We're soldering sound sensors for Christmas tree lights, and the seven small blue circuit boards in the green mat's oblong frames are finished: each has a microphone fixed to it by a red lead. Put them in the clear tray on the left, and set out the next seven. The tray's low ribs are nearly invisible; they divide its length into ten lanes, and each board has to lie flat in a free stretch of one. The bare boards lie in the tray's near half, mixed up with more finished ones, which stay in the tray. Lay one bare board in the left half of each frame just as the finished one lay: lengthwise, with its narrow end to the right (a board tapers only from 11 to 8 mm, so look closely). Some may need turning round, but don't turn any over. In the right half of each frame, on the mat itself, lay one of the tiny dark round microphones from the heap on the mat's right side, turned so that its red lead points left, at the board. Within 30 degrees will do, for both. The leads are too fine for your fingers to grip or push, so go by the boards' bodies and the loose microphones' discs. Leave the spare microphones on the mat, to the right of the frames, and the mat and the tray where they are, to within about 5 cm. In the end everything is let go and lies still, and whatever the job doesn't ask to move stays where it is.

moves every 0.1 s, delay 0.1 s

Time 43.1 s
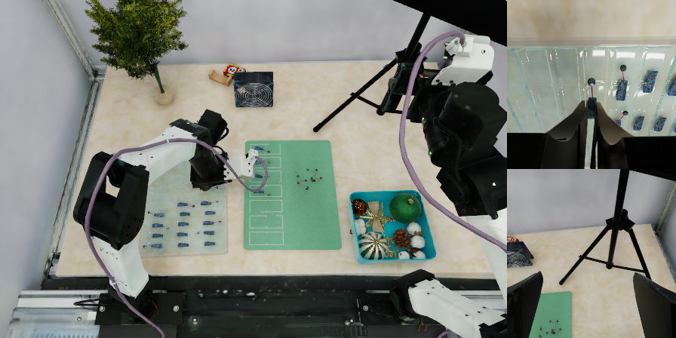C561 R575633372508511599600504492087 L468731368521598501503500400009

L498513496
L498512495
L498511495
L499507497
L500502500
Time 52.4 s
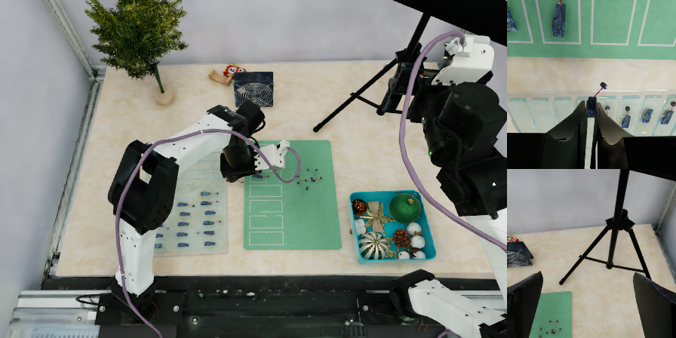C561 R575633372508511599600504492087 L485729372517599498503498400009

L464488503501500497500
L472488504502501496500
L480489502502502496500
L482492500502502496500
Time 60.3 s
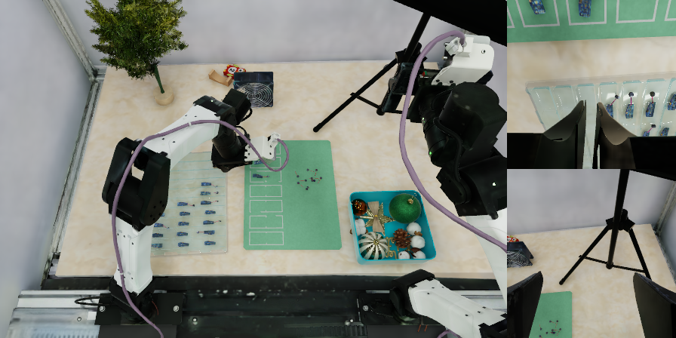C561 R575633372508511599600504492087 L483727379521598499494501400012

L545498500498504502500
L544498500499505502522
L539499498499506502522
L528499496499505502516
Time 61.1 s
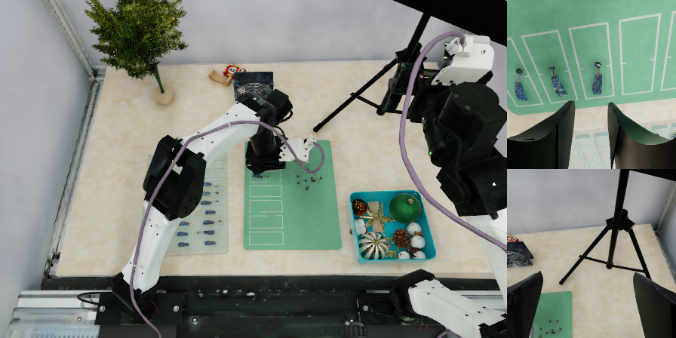C561 R575633372508511599600504492087 L503730381520598495485499401034

L502514497
L504512499
L504511500
L504511499
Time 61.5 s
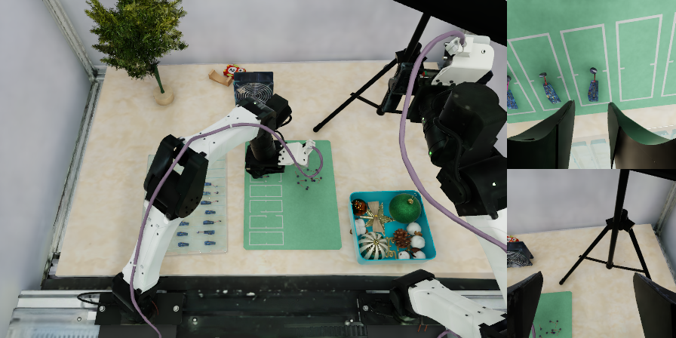C561 R575633372508511599600504492087 L502733380520598494485497401034

L503511498
L503510498
L503509498
L503507499
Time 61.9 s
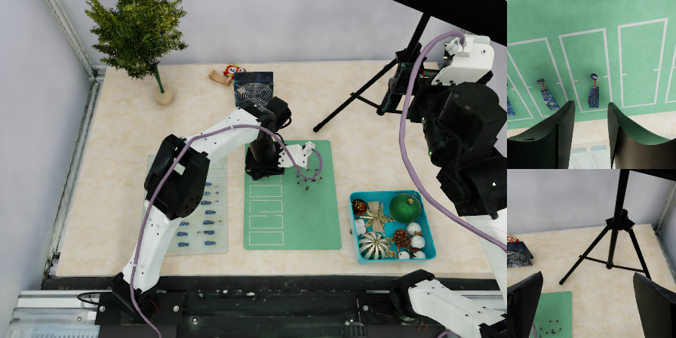C561 R575633372508511599600504492087 L503735380520598495485498401034

L503506498
L503505498
L503505498
L503504498
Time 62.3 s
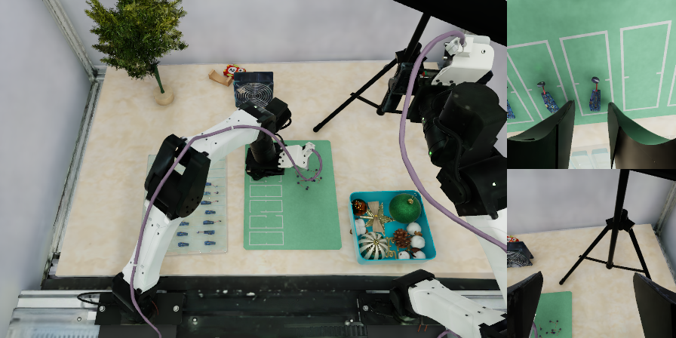C561 R575633372508511599600504492087 L503736380520598495485498401034

L502504498
L502503497
L502502498
L502500498
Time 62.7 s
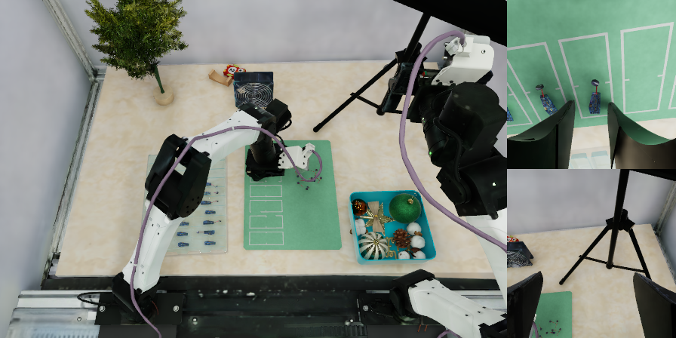C561 R575633372508511599600504492087 L503737380520598495485498401034

hold
hold
hold
hold
L499499500500500500473
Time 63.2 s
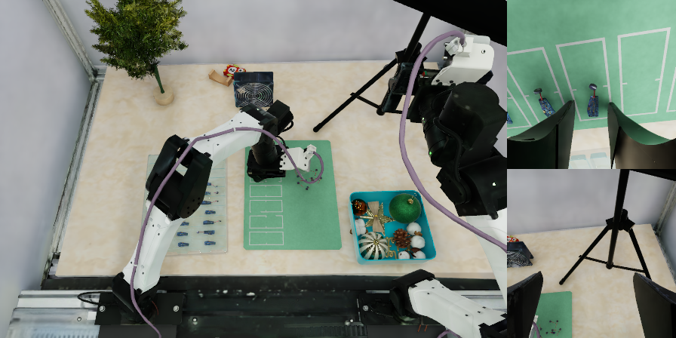C561 R575633372508511599600504492087 L503737380519598495485498401034

L499499500500500500473
L500499500500500500481
hold
hold
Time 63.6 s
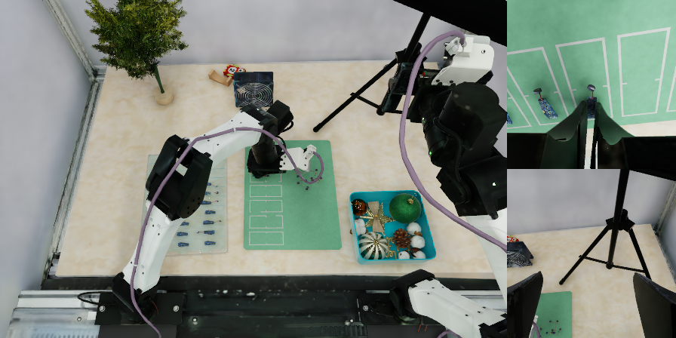C561 R575633372508511599600504492087 L503737380519598495485498401009

hold
L500493501
L501487502
L501480502
L501474502
L486470502500497500500
L470468500500494500500
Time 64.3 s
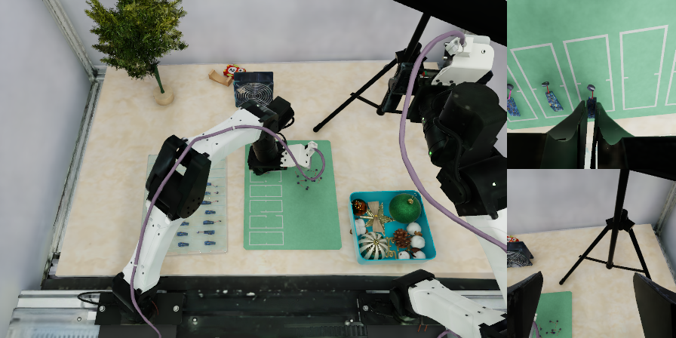C561 R575633372508511599600504492087 L504734381520598496485499401009

L457471500500493500500
L448470502501492499500
L447472505502493498500
L464478504502496498500
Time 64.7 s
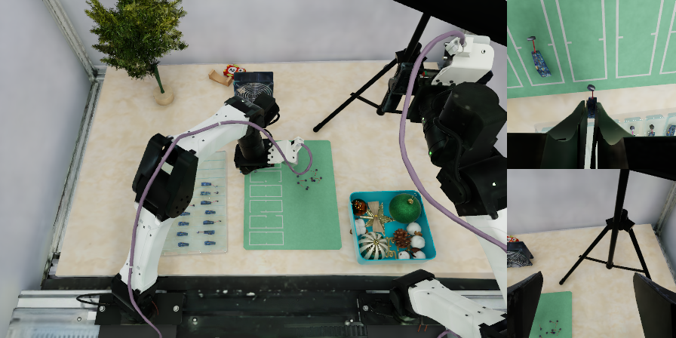C561 R575633372508511599600504492087 L495731380518598495490496401009

L466484503502498498500
L466488503503498498500
L461489501503498498500
L468486506504498497500
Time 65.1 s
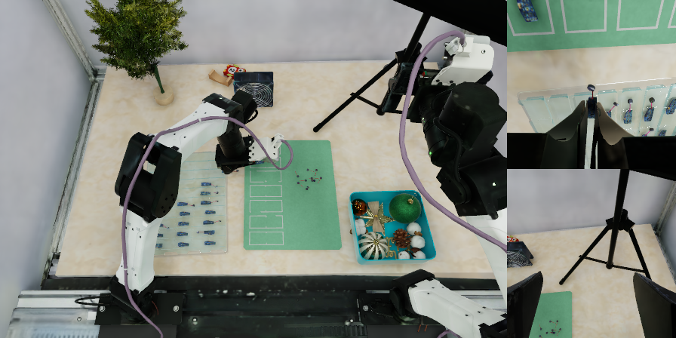C561 R575633372508511599600504492087 L481730379517598493497494400009

L474485510505498496500
L481488509505499496500
L482491505504499497500
L483491504504498497500
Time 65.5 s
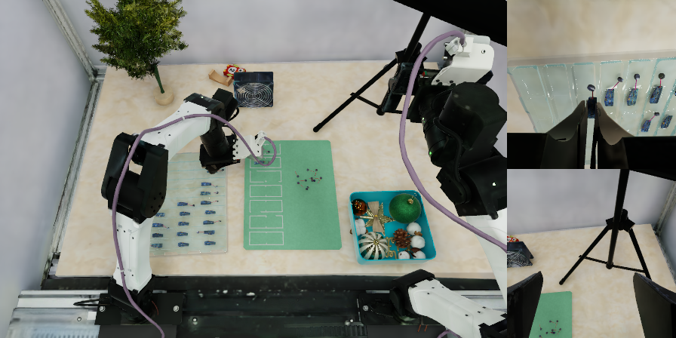C561 R575633372508511599600504492087 L472730380517598494502494400009

L487489506505499496500
L492487506505500496500
L497489506505501496500
L500492505505501497500
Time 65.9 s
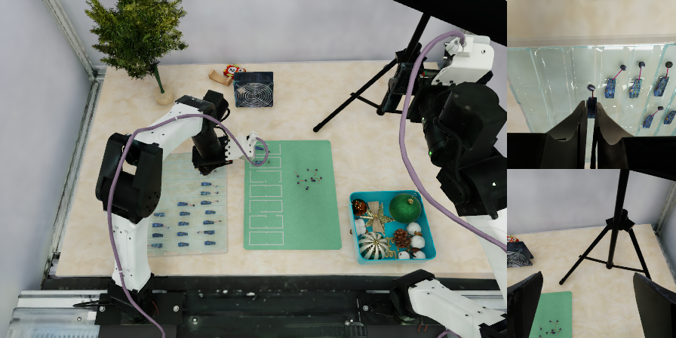C561 R575633372508511599600504492087 L467731380517598495504494400009

L501495504504501497500
L500496504504501497500
L501495505504501497500
L501494505504501497500
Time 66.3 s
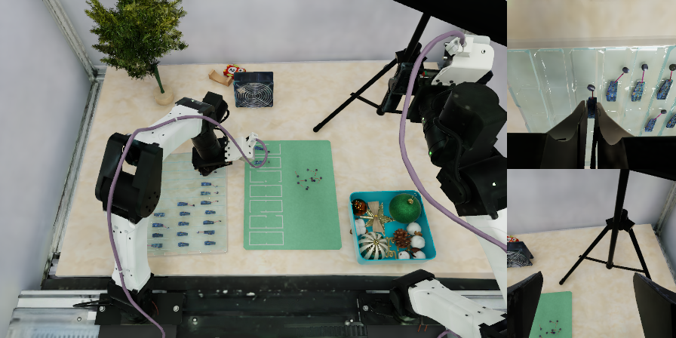C561 R575633372508511599600504492087 L467733380517598496504495400009

L501492505504501497500
L500491504503501497500
L500491503503501497500
L500490503503501497500
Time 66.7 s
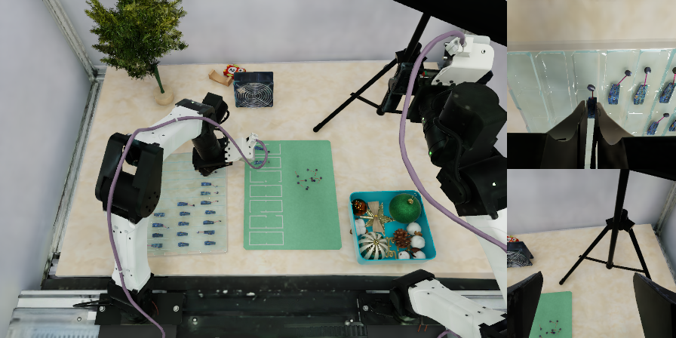C561 R575633372508511599600504492087 L467734380517598496504496400009

L500490503503501497500
L500490503503501497500
L501490503502501498500
L501494502
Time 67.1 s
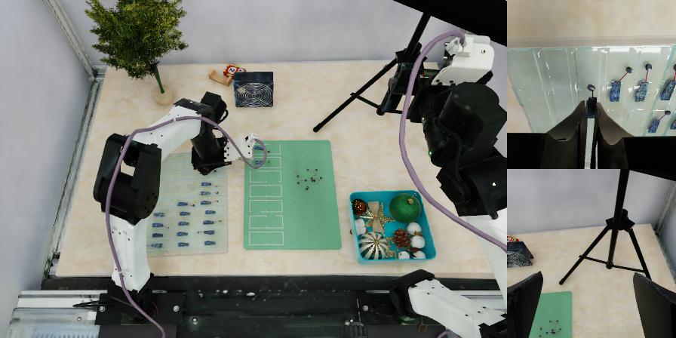C561 R575633372508511599600504492087 L467732381518598498504498400009

L502499500
hold
hold
hold
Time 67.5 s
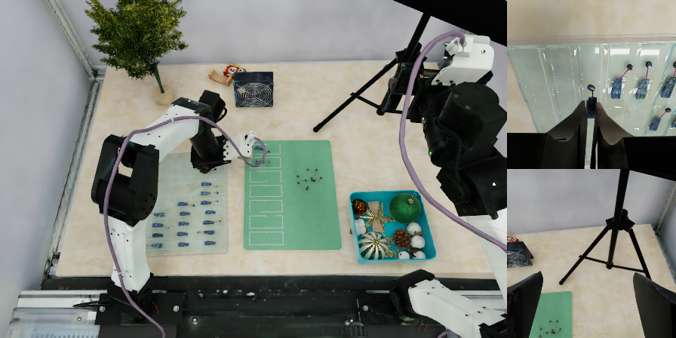C561 R575633372508511599600504492087 L467731381520598499503498400009

hold
L500503501
L500506501
L500509502
L500511502
L500512502
L500514501
L500514501
L500514501
L499514500
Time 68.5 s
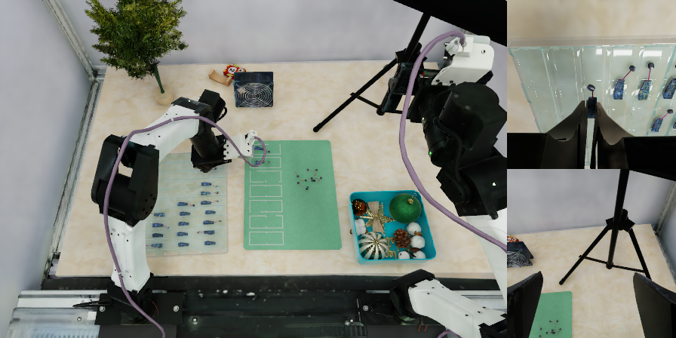C561 R575633372508511599600504492087 L468731382520598500503499400009

L499514499
L499514499
L499514499
L499513498
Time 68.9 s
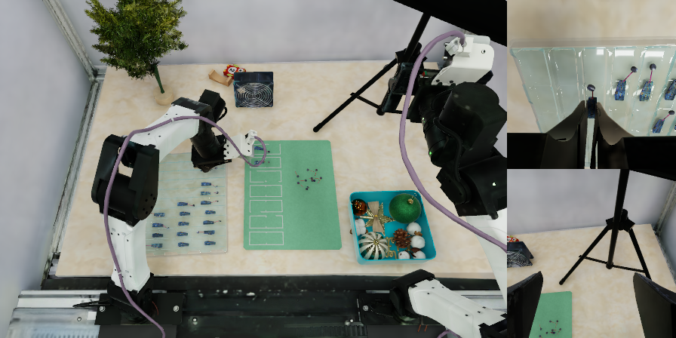C561 R575633372508511599600504492087 L468732382520598500503500400009

L499510498
L499505498
L499501499
hold
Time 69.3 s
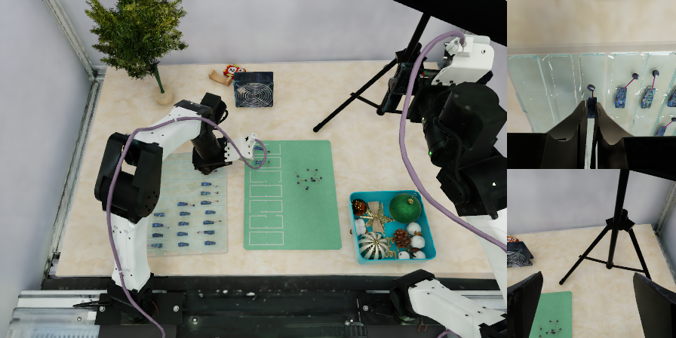C561 R575633372508511599600504492087 L468735382520598499503498400009

hold
L499502498500499500500
L500504497
L499505498
L500504500
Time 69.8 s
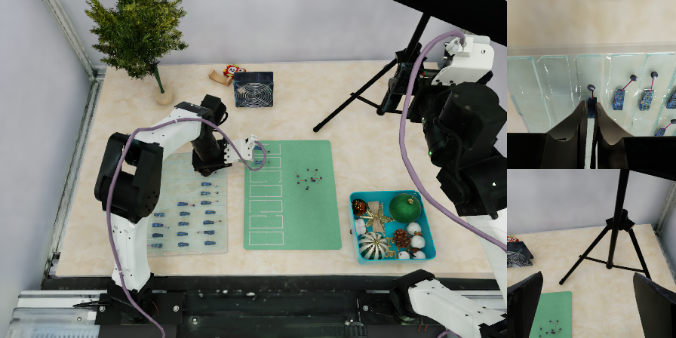C561 R575633372508511599600504492087 L467736381519598498503497400009

L501502502
L501502502
L501502501
L501502501
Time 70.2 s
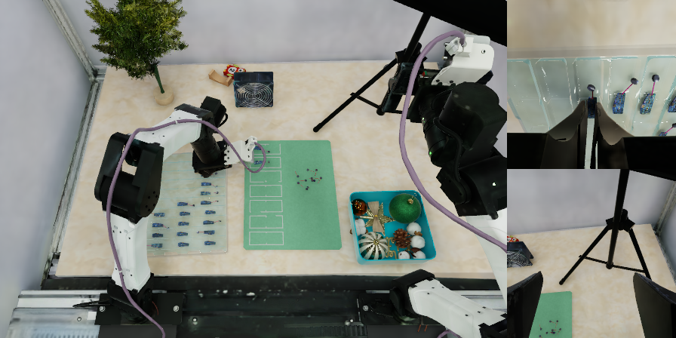C561 R575633372508511599600504492087 L467737381520598498503498400009

hold
hold
hold
hold
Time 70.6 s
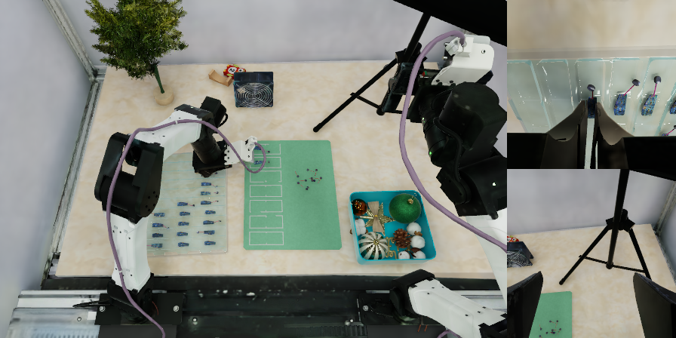C561 R575633372508511599600504492087 L467737381520598499503498400009

L500501499500499500504
hold
hold
hold
hold
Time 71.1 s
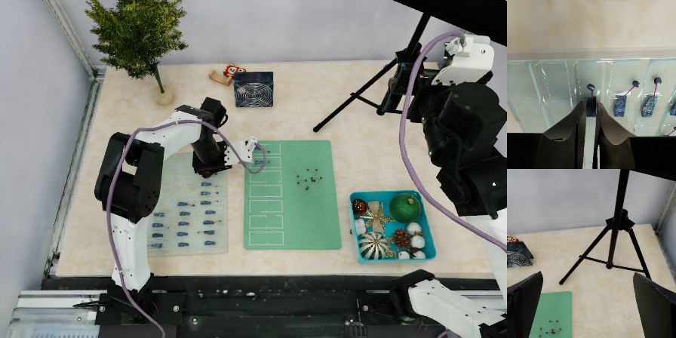C561 R575633372508511599600504492087 L467738381520598499503498400012

hold
L501493501
L501486502
L501480502
L501473503
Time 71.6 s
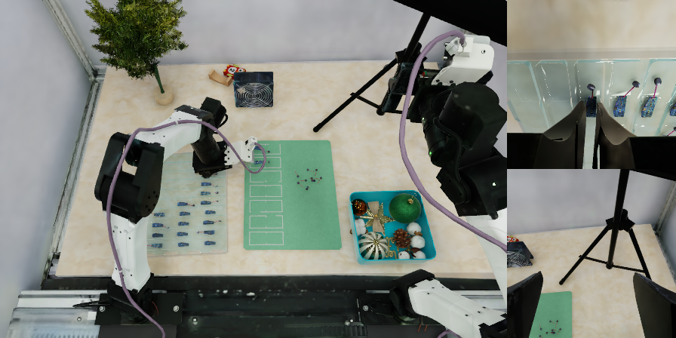C561 R575633372508511599600504492087 L467738381520598499504498400012

L516466507501499499500
L530462509501498498500
L542467511501497498500
L548481507
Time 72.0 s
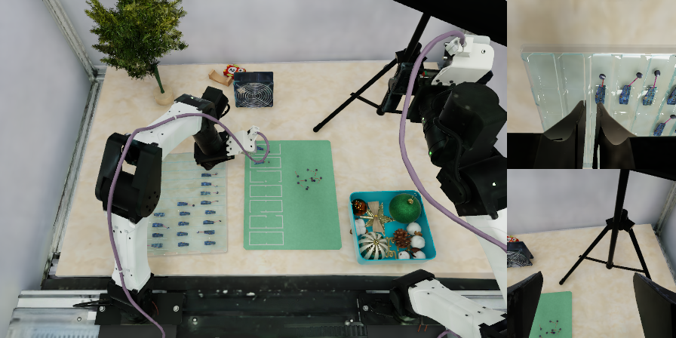C561 R575633372508511599600504492087 L471729385521598502506501400012

L548494501496497500500
L533499497495497501500
L532498500497497501500
L534495504498497500500
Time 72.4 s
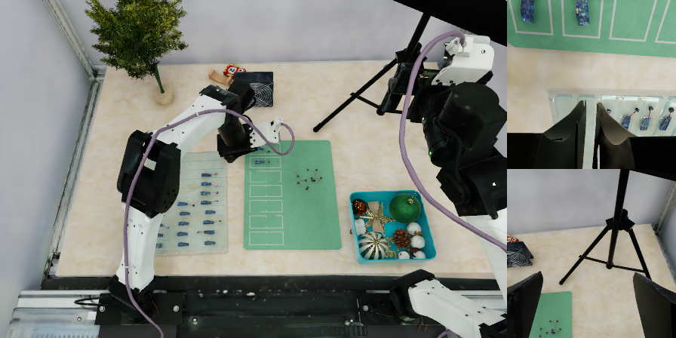C561 R575633372508511599600504492087 L485728387522597501507500400012

L542495508499497500500
L535496505
L530498500498498501522
L524497499498497501522
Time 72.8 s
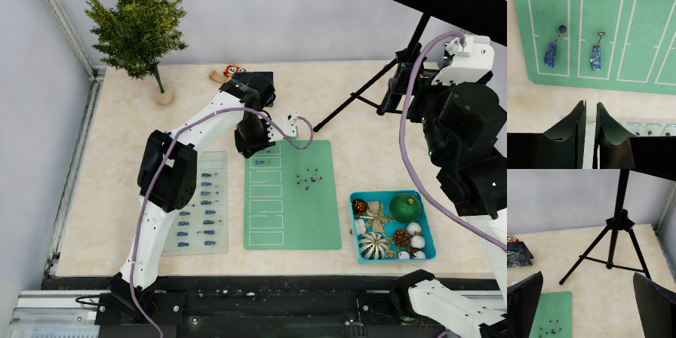C561 R575633372508511599600504492087 L497728391524597502509500400015

L522495502499497501516
L520495501
L512501497
L505505495
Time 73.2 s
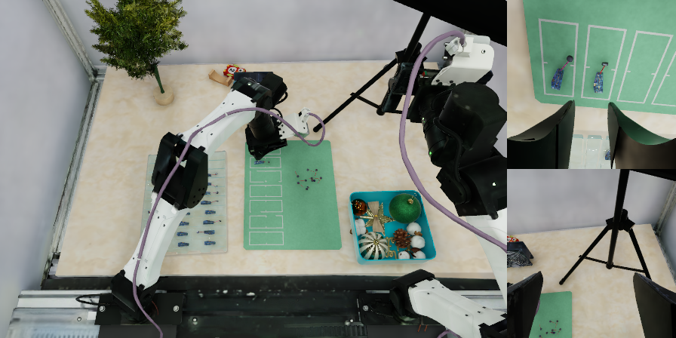C561 R575633372508511599600504492087 L504729393524597502512499401034

L500506495
L500508496
L501509498
L503507501
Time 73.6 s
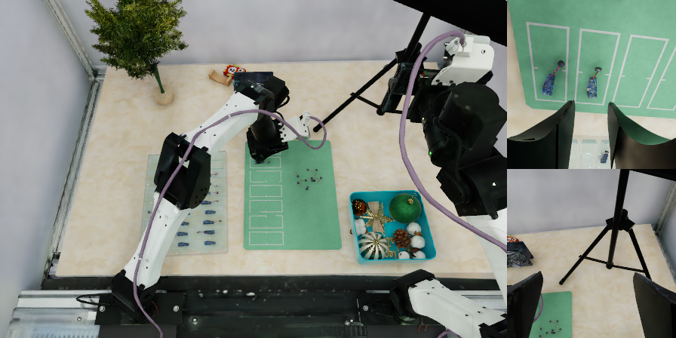C561 R575633372508511599600504492087 L504731391523597499513496401034

L504507502
L504505502
L504501503
L504499503
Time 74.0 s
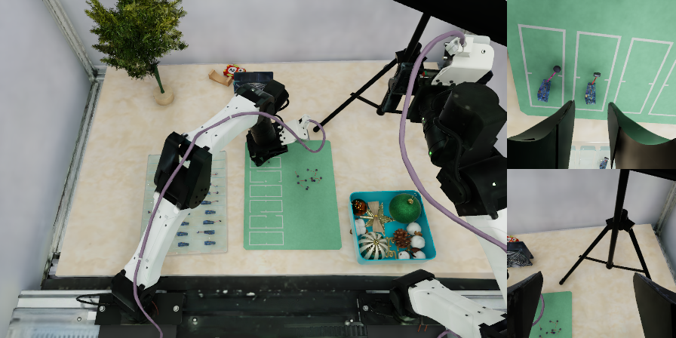C561 R575633372508511599600504492087 L503734391522597499513496401034

L504498502
L503498502
L503498501
L503498501
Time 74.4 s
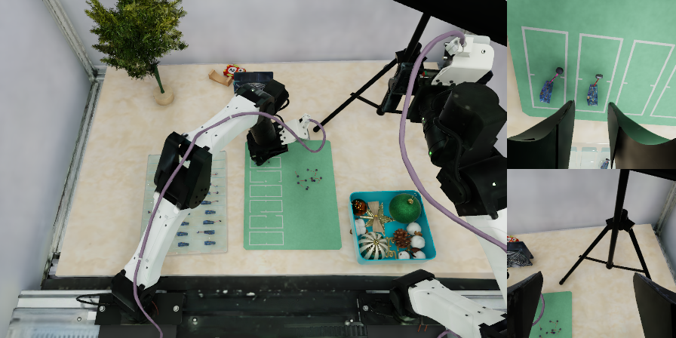C561 R575633372508511599600504492087 L504734391523597500513497401034

L502498501
hold
L500498501
L499499502
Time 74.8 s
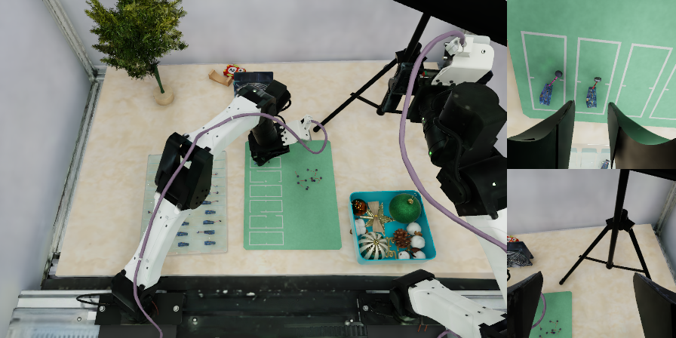C561 R575633372508511599600504492087 L505734391523597500512498401034

hold
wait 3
L499501500500499500500
L499504500
L499507500
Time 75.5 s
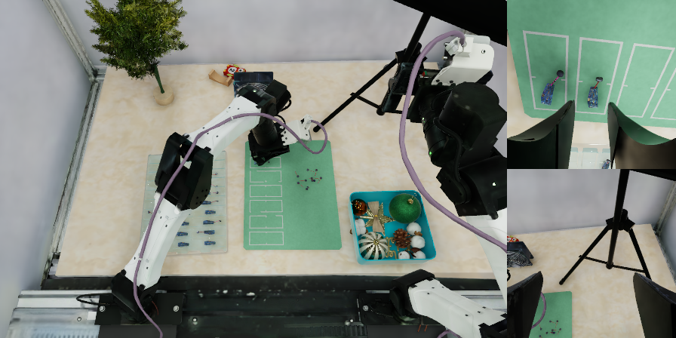C561 R575633372508511599600504492087 L505734391522597501512498401034

L499509499
L499507500
L499506500
L500504500
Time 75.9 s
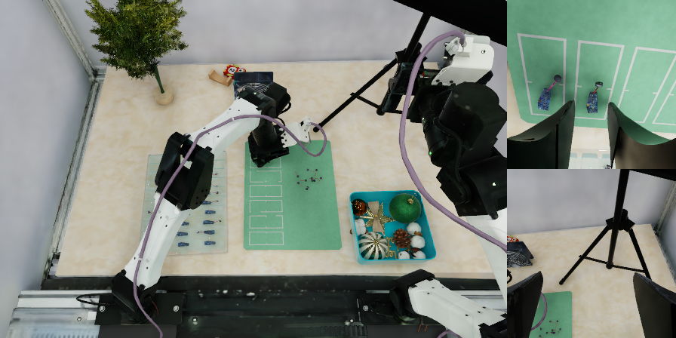C561 R575633372508511599600504492087 L504736391522598501512498401034

L499503500
hold
hold
L499501499
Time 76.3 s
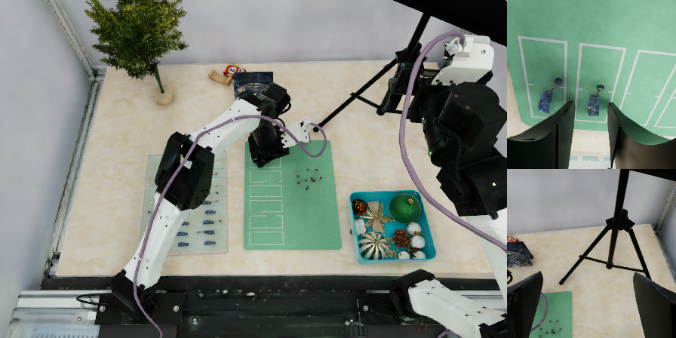C561 R575633372508511599600504492087 L505737391522597501512499401034

L499501499
L499501499
hold
hold
hold
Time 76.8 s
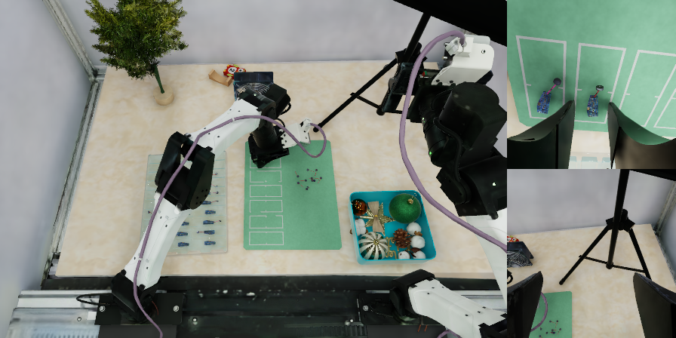C561 R575633372508511599600504492087 L504737391522597501513498401034

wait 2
L500500500500500499473
L499500500500500499473
L500499500500500500481
hold
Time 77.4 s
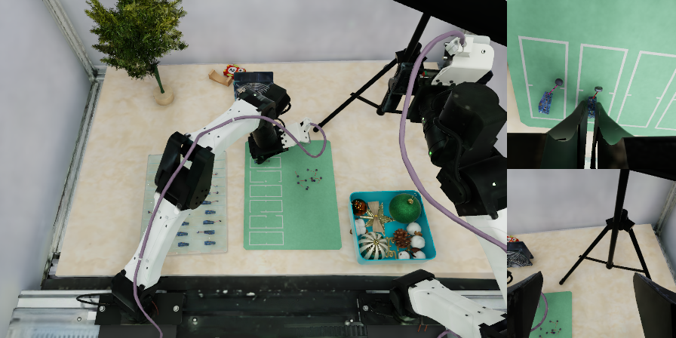C561 R575633372508511599600504492087 L504737392522597502513499401009

L500499498
hold
L500493500
L501486500500500499500
L501480500
L501475501
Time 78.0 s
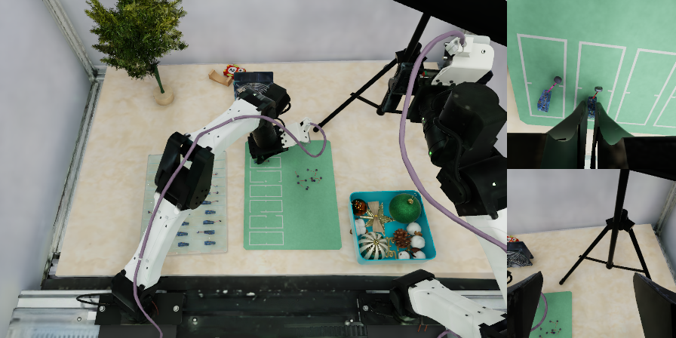C561 R575633372508511599600504492087 L504737391522598501513499401009

L487469500500501499500
L472465499500502499500
L459470496500503499500
L450472496501504498500
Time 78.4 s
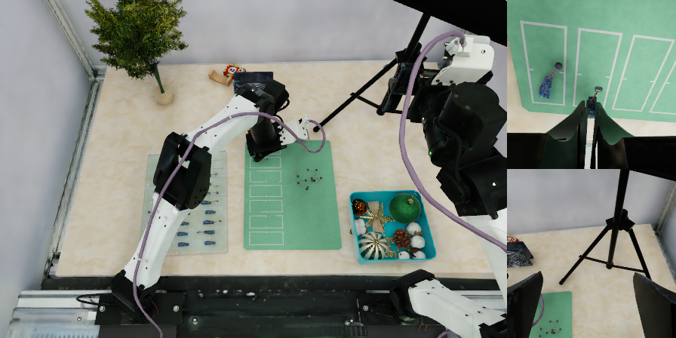C561 R575633372508511599600504492087 L501733391521598500513497401009

L450475498502505497500
L468481502503505496500
L473487504504506496500
L471492503504506496500
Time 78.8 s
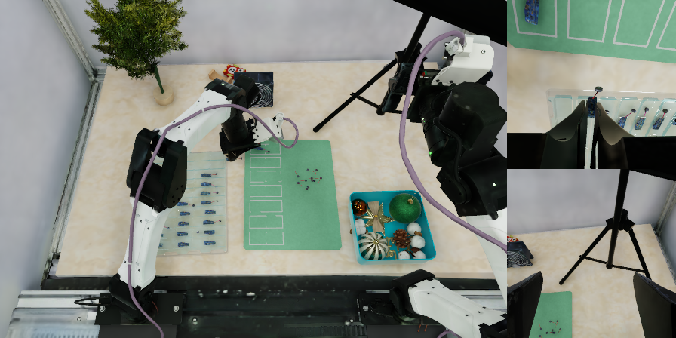C561 R575633372508511599600504492087 L485728389519598498513495401009

L466493500503507496500
L470489504505505496500
L475488508506505495500
L482491507506506495500
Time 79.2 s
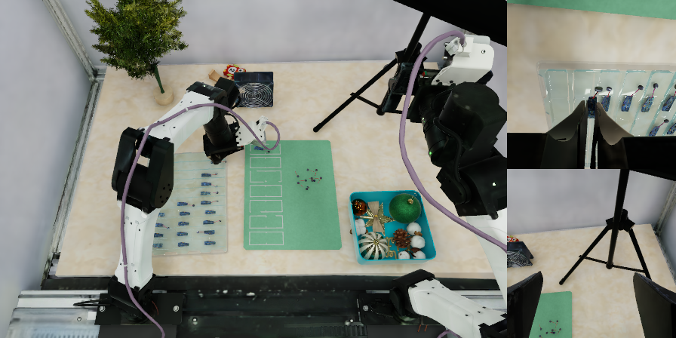C561 R575633372508511599600504492087 L474729387519598496511494401009

L485494504504506496500
L486495504504505496500
L489494505504505496500
L494492504504504496500
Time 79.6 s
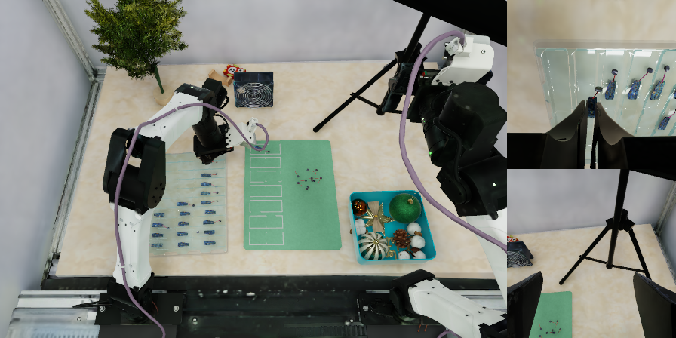C561 R575633372508511599600504492087 L468730387520598496508494400009

L499492505504503496500
L502495505504503496500
L503498504504502496500
L503500504504502496500
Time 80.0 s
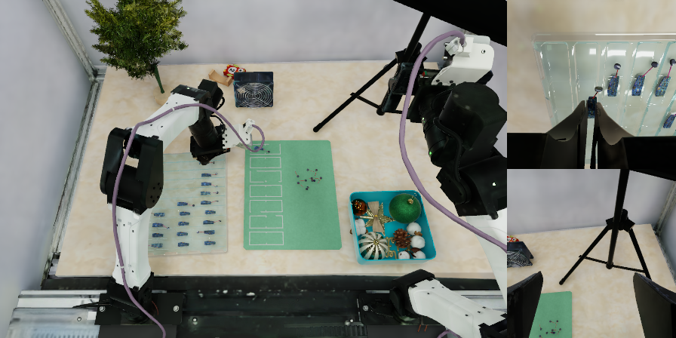C561 R575633372508511599600504492087 L466731387520598496506495400009

L503499504504502496500
L503496505504502496500
L503493506504502496500
L503492505503502497500
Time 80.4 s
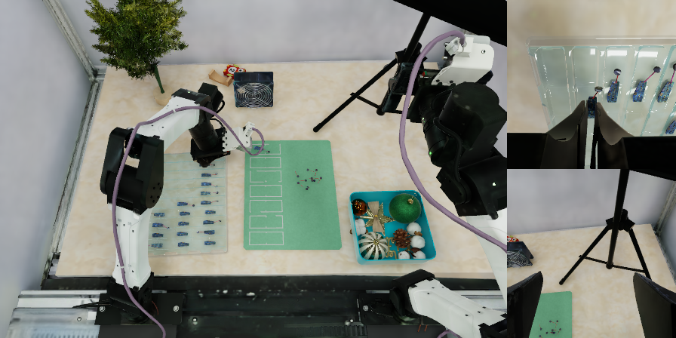C561 R575633372508511599600504492087 L466733387520598496506495400009

L502491504503502497500
L502491504503501497500
L502491504503501497500
L502492504503501497500
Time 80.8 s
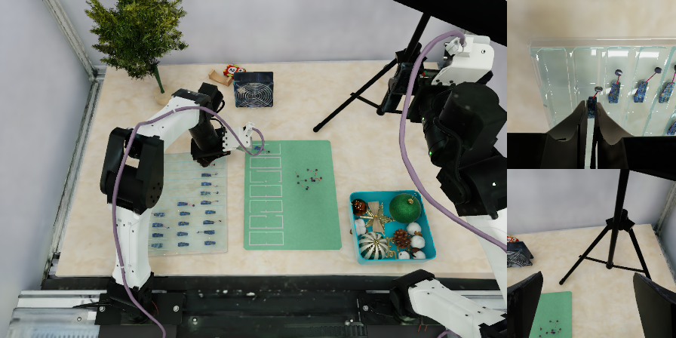C561 R575633372508511599600504492087 L467733387521598497505496400009

L501493503502501498500
L501495502
hold
hold
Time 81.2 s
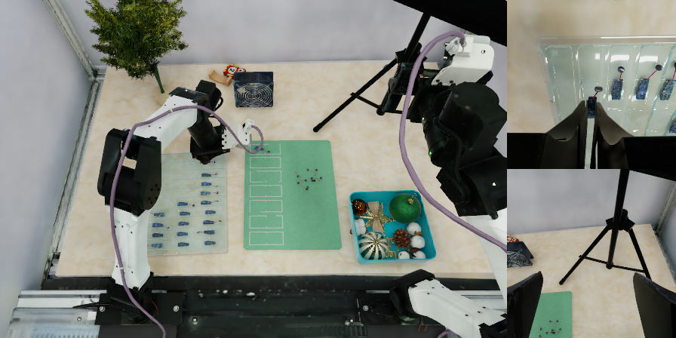C561 R575633372508511599600504492087 L467731388523597499504498400009

hold
L500503500
L500506501
L500509501
L500510501
L500512501
L499514499
L499514498
